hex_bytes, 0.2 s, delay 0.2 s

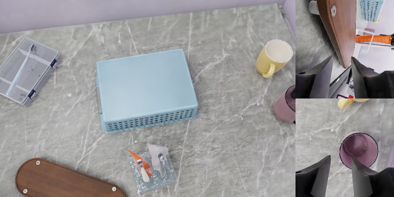R 389 587 267, -17 82 55, 95 -1 31, 36. L -275 699 -19, 51 36 78, 20 -93 30, 33. Camera 743, 0 92 39, 100 0 0

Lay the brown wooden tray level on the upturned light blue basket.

7FB7FB8038087F68029668017FC8018008008009EA
